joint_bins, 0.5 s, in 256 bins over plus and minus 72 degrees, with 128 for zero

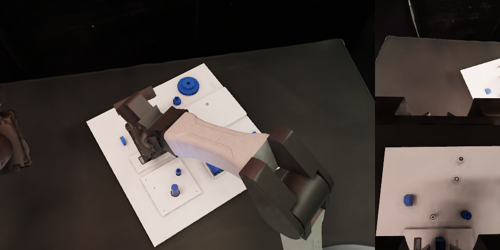R joints 36 111 78 -28 9 16, 362 -8 34, 48 15 -86, 31 -95 0, 30. L joints -1 72 72 -41 -1 0, 339 246 220, 75 1 -66, 0 -100 -1, 27. Camera -4 -3 809, 47 -12 -87, -25 -97 0

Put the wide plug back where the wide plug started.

128 123 129 126 128 128 0 128 128 128 128 128 128 90
